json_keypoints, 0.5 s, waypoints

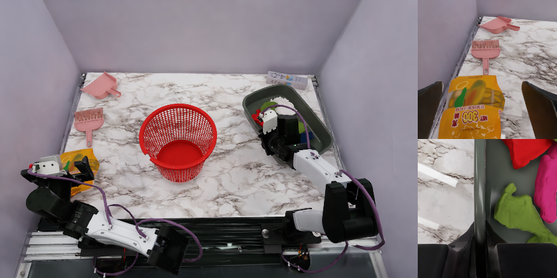R 323 -245 87, 68 23 -69, 43 -89 13, 8. L 194 420 202, 98 19 -2, 19 -98 -1, 104. Camera -174 22 958, 51 -5 -86, -3 -100 4
{"right": {"points": [240.9, -272.5, 170.1, 316.8, -232.5, 85.0, 329.0, -257.6, 88.7]}, "left": {"points": [76.3, 397.6, 204.4, 205.7, 358.9, 201.6, 182.7, 480.8, 202.3]}}

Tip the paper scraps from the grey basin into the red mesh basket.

{"right": {"points": [217.8, -228.2, 292.3, 291.3, -186.9, 206.4, 301.5, -203.9, 209.2]}, "left": {"points": [76.3, 397.6, 204.3, 205.7, 358.9, 201.6, 182.7, 480.8, 202.5]}}
